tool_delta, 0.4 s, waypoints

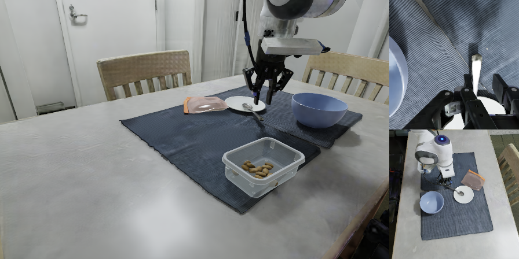R 206 237 651, 0 100 0, -99 0 -11, 33. Camera 314, 2 46 89, 100 -5 0

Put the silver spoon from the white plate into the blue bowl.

R500501553500500501499
